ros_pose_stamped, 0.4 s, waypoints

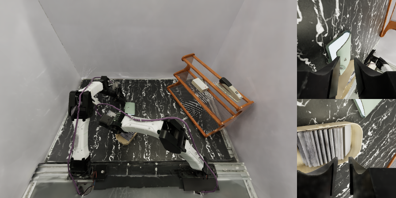R 249 86 91, 59 -1 -81, 70 -49 52, 21. L 463 145 57, 10 -79 -61, 4 -61 79, 26. Camera -110 -20 812, 62 -2 -79, -1 -100 1
right_pose: {position: {x: 0.2488, y: 0.0863, z: 0.0906}, orientation: {x: 0.820, y: 0.480, z: 0.265, w: 0.163}}
right_gripper: {position: 0.0212}
left_pose: {position: {x: 0.4632, y: 0.1447, z: 0.0572}, orientation: {x: 0.896, y: 0.037, z: 0.036, w: 0.441}}
left_gripper: {position: 0.0259}

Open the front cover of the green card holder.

right_pose: {position: {x: 0.2489, y: 0.0863, z: 0.0913}, orientation: {x: 0.821, y: 0.479, z: 0.268, w: 0.160}}
right_gripper: {position: 0.0214}
left_pose: {position: {x: 0.4612, y: 0.1453, z: 0.0490}, orientation: {x: 0.898, y: 0.042, z: 0.027, w: 0.438}}
